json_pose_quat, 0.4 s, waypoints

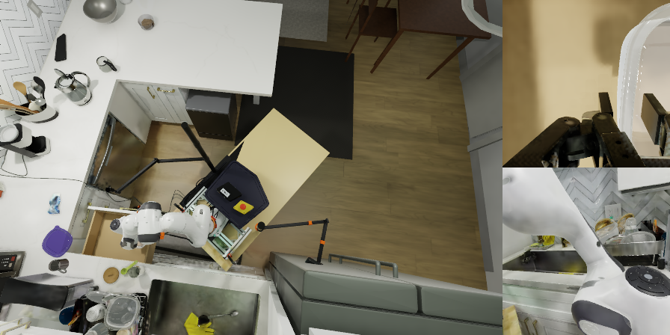R 382 -366 -145, 8 6 -99, 81 57 10, 30. Camera -145 292 1781, -21 -19 -96, -68 74 0
{"arm": {"position": [0.382, -0.366, -0.145], "rotation": [0.023, 0.460, 0.886, 0.047], "gripper": 0.030}}

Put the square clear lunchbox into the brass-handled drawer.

{"arm": {"position": [0.382, -0.365, -0.099], "rotation": [0.024, 0.460, 0.886, 0.046]}}
